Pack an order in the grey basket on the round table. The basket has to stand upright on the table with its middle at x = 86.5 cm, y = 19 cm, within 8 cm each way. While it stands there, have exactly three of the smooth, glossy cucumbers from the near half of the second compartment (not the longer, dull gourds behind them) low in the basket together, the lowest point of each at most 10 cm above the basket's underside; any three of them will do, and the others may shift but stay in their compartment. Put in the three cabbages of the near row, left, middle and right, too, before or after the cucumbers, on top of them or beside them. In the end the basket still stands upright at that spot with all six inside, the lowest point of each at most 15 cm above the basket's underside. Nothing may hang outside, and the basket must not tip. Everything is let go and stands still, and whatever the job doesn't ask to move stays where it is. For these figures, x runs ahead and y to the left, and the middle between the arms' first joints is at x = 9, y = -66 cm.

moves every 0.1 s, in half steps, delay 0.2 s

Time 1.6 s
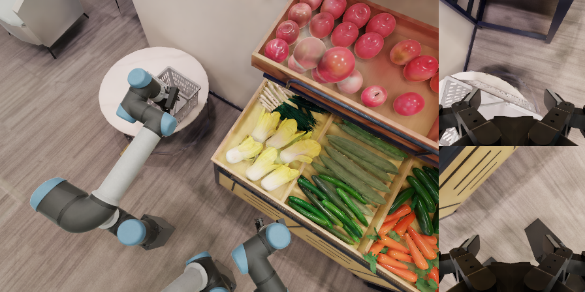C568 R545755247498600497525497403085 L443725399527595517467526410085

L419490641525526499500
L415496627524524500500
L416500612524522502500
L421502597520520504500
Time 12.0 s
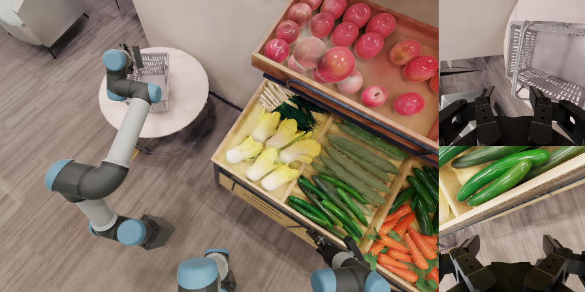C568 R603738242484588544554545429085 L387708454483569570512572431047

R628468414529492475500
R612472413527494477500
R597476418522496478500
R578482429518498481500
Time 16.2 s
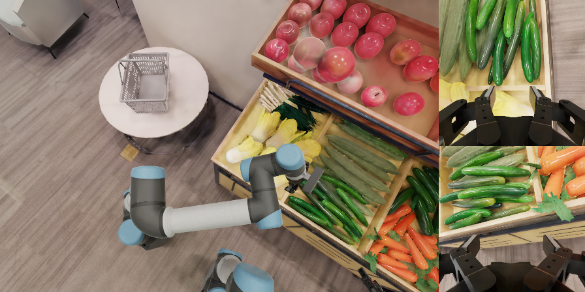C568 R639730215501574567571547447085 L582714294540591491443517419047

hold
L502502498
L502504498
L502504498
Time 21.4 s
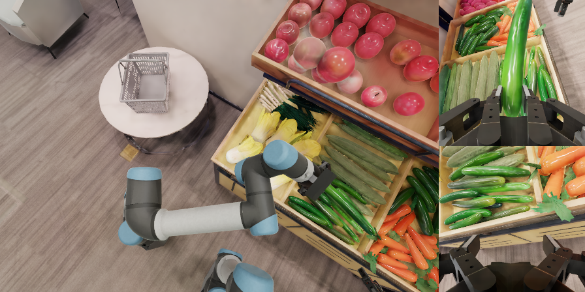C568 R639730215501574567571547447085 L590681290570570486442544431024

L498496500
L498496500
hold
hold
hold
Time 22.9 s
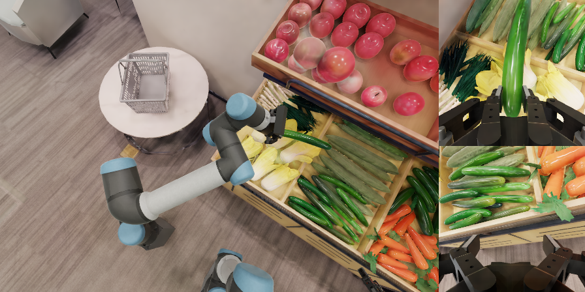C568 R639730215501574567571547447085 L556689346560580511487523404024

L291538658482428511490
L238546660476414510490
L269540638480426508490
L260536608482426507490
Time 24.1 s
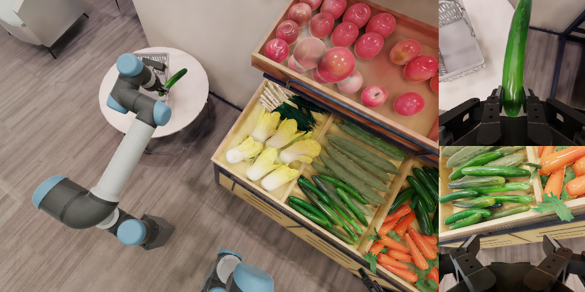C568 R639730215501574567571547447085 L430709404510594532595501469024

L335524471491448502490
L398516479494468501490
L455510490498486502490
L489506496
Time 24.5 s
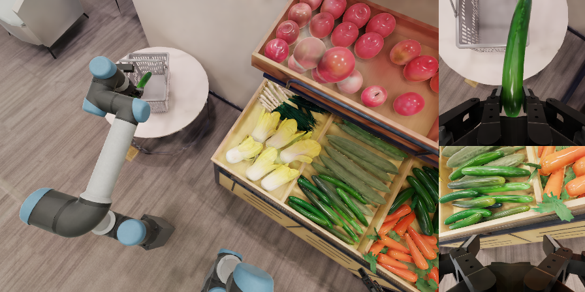C568 R639730215501574567571547447085 L396713400497596527600501505024

hold
hold
hold
hold
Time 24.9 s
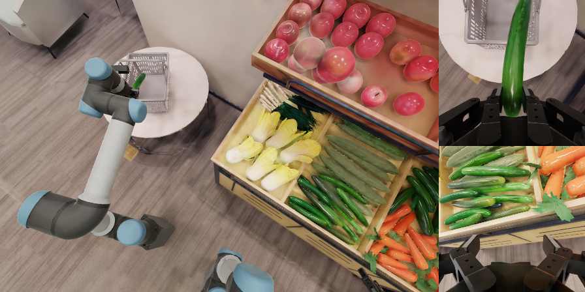C568 R639730215501574567571547447085 L395714399496596527600502506024

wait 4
L503508515
L509534550501498496490
L515574603502496490490
L517618648505492487490
L515656680505490485490
L509692693507490483490
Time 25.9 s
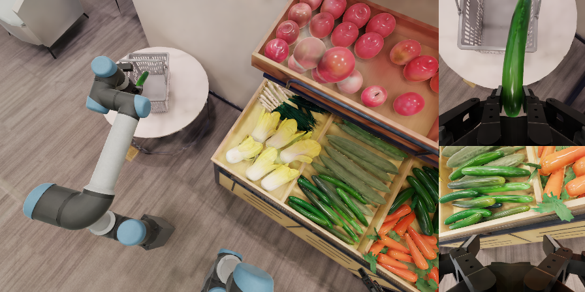C568 R639730215501574567571547447085 L397725415500596528600497508024

L499722691508490481490
L488740675508490481490
L478746651508488481490
L471736621507490483490
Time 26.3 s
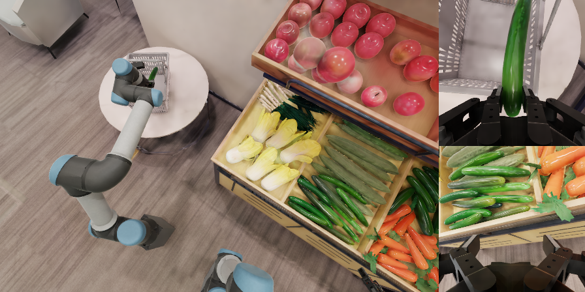C568 R639730215501574567571547447085 L397764449509594533598486514024

L469710590507492485490
L472666560504494489490
L482606533503496493490
L491548515
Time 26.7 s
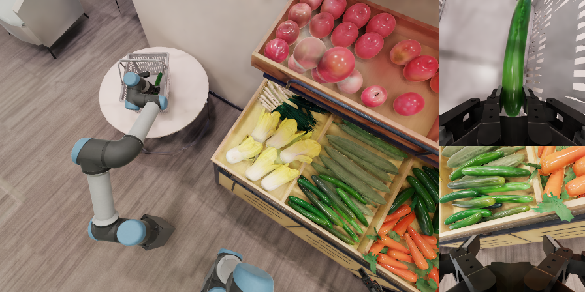C568 R639730215501574567571547447085 L393803467516591538595476519024

L497512506
L498504502
L498504502
L498504502
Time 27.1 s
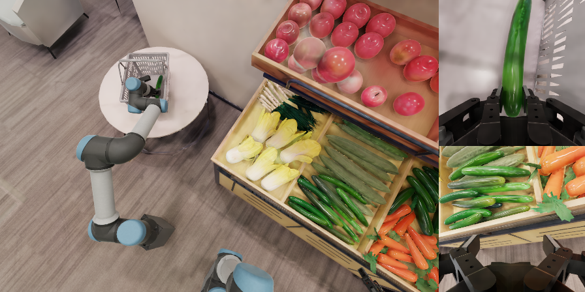C568 R639730215501574567571547447085 L392808468517591539595474519024

hold
hold
L500500500500500500514
L500500500500500500512
L500500500500500500512
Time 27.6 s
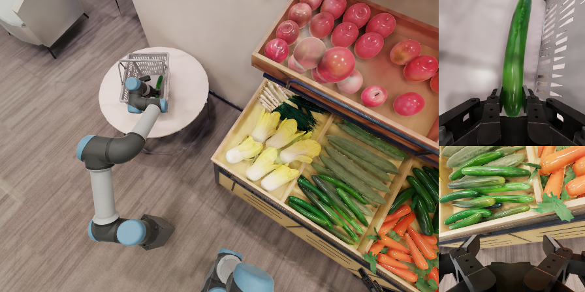C568 R639730215501574567571547447085 L391808469517591539595474520024

L500498500500500500506
L500452492502508513500
L499406484505518525500
L510372467510524534500
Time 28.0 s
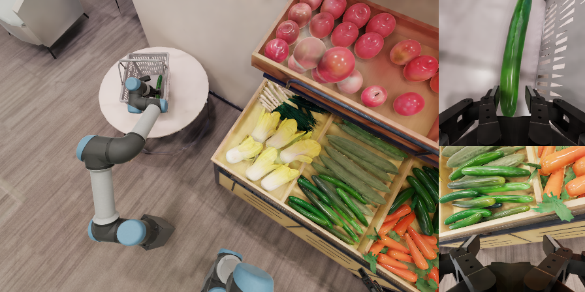C568 R639730215501574567571547447085 L391807468516591538595475519036

L520374457510524534500
L530378447510522532500
L531380443508522532500
L534382439508522532500
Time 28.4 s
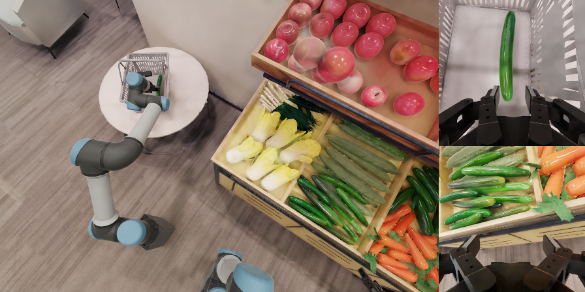C568 R639730215501574567571547447085 L394785462502591542600496503036

L536382438508524534500
L536384436510524534500
L539386434510524534500
L539386432510522534500
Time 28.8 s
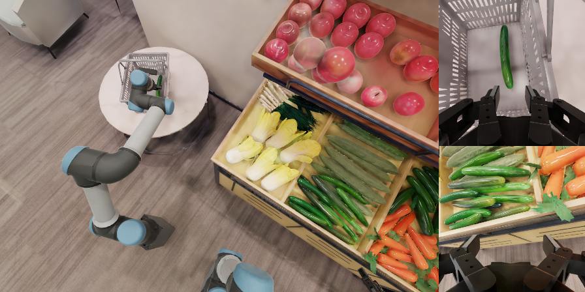C568 R639730215501574567571547447085 L400764451490587548598517489036

L539386432508522534500
L539388432508522534500
L539390432508524534500
L542390430510524534500
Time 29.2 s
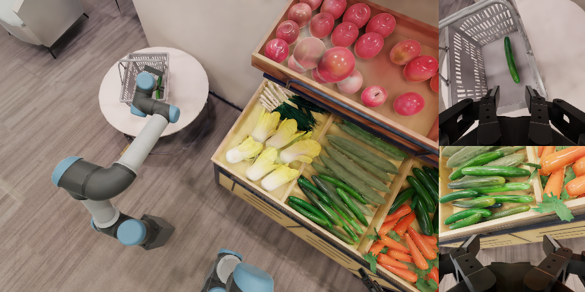C568 R639730215501574567571547447085 L407743439479581554589539477036

L542390428510524534500
L542390428510522532500
L542392428508522532500
L527432454506514522500
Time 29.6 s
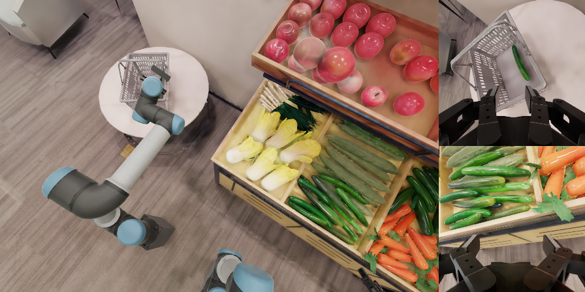C568 R639730215501574567571547447085 L415724427471572563574558468036

L510470478502506511500
hold
hold
hold
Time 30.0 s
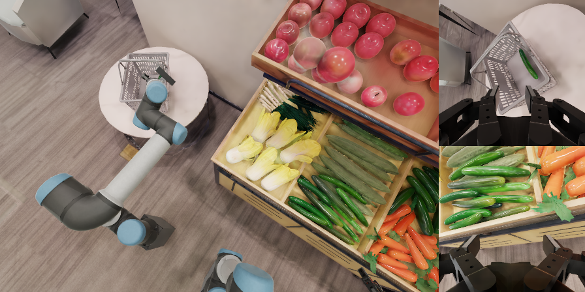C568 R639730215501574567571547447085 L418715421468568566567566465036

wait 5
L524500502498506500500
L588498510496520501500
L683494514491540502500
L780490504489562504500
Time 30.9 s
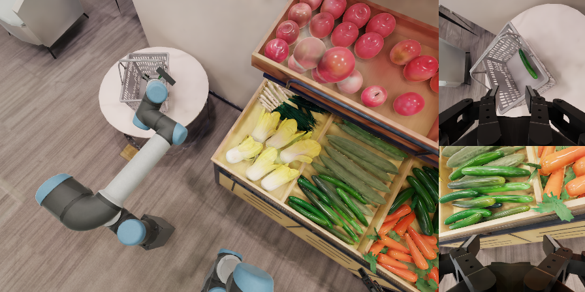C568 R639730215501574567571547447085 L423715421471568567565565461036

L706494498491546502500
L751496474491556504500
L824496435490572508500
L786496438491564506500
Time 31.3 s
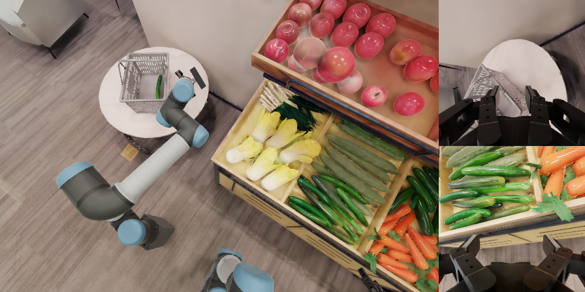C568 R639730215501574567571547447085 L463713421491572569548564440036

L798500397493570507500
L841502340493584507500
L800502355495572507500
L776506318497572507500
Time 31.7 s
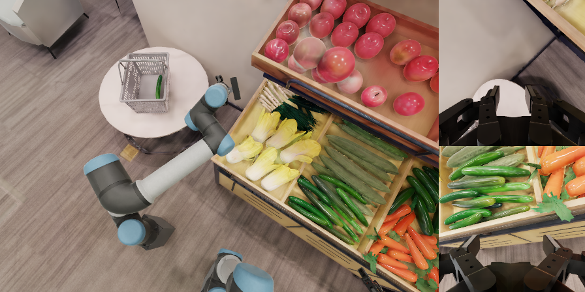C568 R639730215501574567571547447085 L526712402521576562509562422036

L789506263499580506500
L749506288499570504500
L706510280499564504500
L692512257501568504500
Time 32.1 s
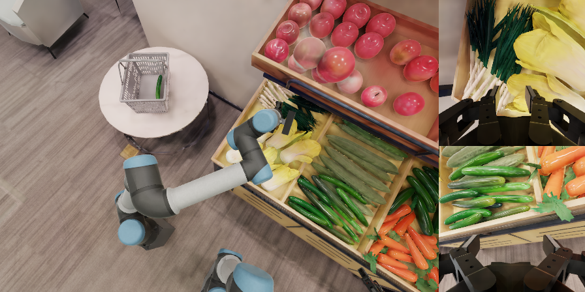C568 R639730215501574567571547447085 L578712363545577545469560426036

L664510287502558502500
L617512319502546502500
L591508338502538500500
L589508340502540500500
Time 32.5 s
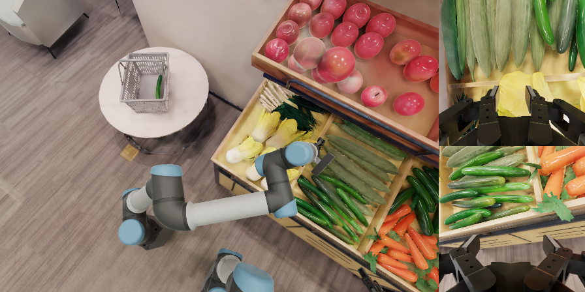C568 R639730215501574567571547447085 L603713330555578530447560440036

L536508429500518500500
L511506484
L502504498
L504504499
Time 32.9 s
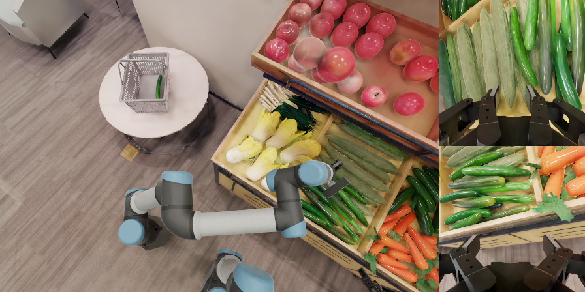C568 R639730215501574567571547447085 L614714309559578520437560451036

L502504498
L502504498
hold
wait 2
L542554481
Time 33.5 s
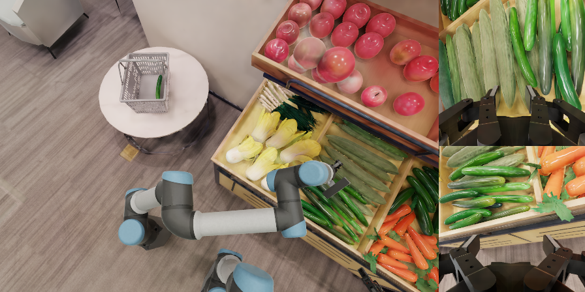C568 R639730215501574567571547447085 L614714309559578520437560451036

L613658442500498498500
L636702424
L585634447
L525540484
hold
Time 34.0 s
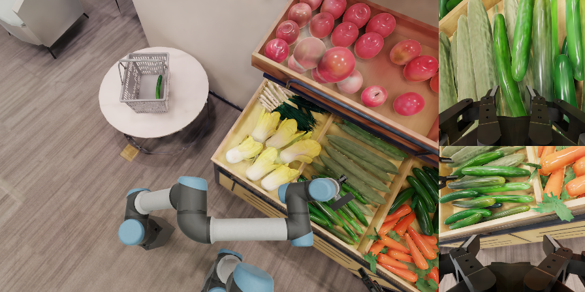C568 R639730215501574567571547447085 L633742299560578520438561450036

hold
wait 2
L514502490
L540508471502500500500
L550510463
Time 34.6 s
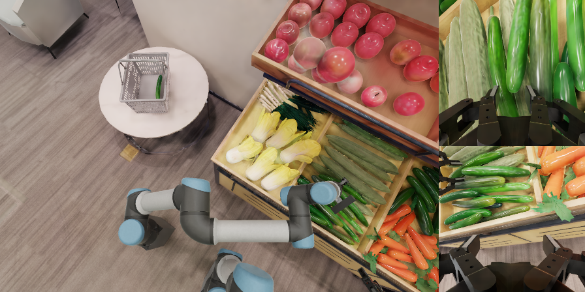C568 R639730215501574567571547447085 L633741299560578520438561450036

L533510476
L510504492
hold
hold
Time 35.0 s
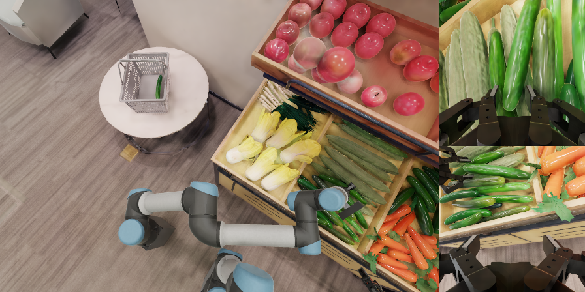C568 R639730215501574567571547447085 L639742294560577521438561451036

hold
L500502500500500498464
L500500500500500498464
L500498500500500500465
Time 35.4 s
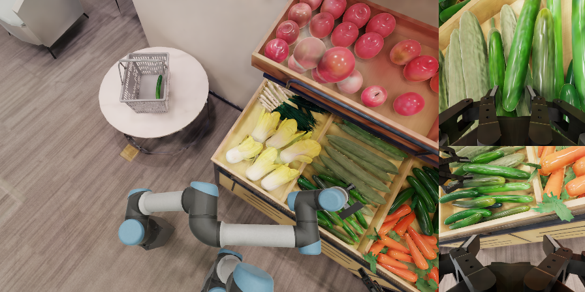C568 R639730215501574567571547447085 L639743294560577521438561451035

L500498500500500500474
L500488500500500500475
L500478500500500500475
L481436494498504498475
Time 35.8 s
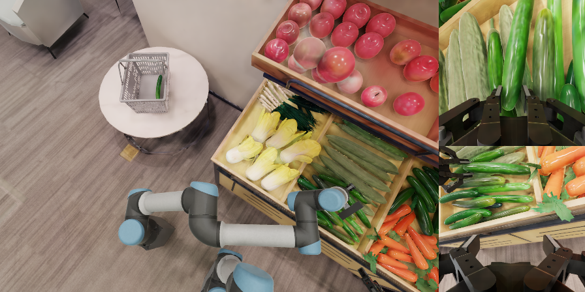C568 R639730215501574567571547447085 L639742294560577521438562451025

L461404489497508493490
L441380487494514489490
L435378488492518486490
L428382491491522484490
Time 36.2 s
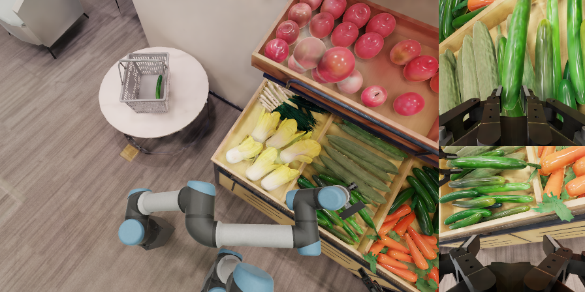C568 R639730215501574567571547447085 L634728292563576517438562453024

L427382490491524482490
L422384492490526480490
L420384491490528480490
L416386490488530477490
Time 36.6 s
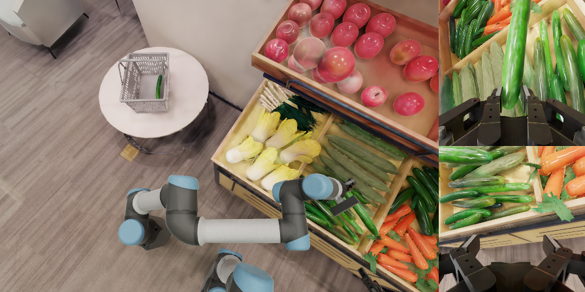C568 R639730215501574567571547447085 L621708290572569503438566458024

L416388490486532475490
L444428496491520484490
L474466499497508493490
L495496503
